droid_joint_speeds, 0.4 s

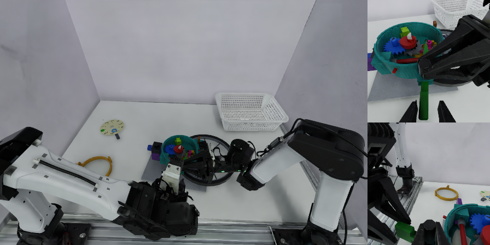R joints 52 108 34 75 -44 -1, 169 5 173, -10 99 2, 99 10 4, 13. L joints -94 100 65 -32 -61 -64, 121 24 158, 86 -26 -45, -29 -96 -1, 20. Camera -174 11 666, 75 0 -66, 2 -100 2

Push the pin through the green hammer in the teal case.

[0.00, 0.00, 0.00, 0.00, 0.00, 0.00, 1.00, -0.09, 0.00, 0.07, -0.23, -0.03, -0.18, 0.81]
